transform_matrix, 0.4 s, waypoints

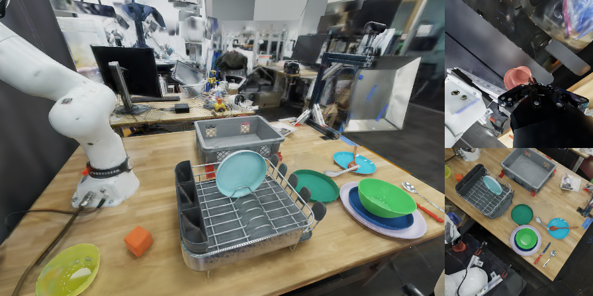R 111 266 133, -20 -15 -97, 78 58 -25, 5. Camera 170 565 528, 81 -24 -54, -27 -96 2
matrix: -0.596 0.778 -0.197 0.111 0.803 0.576 -0.154 0.266 -0.006 -0.250 -0.968 0.133; gripper: 0.005

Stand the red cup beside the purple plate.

matrix: -0.600 0.776 -0.196 0.111 0.800 0.580 -0.152 0.262 -0.004 -0.247 -0.969 0.163; gripper: 0.000
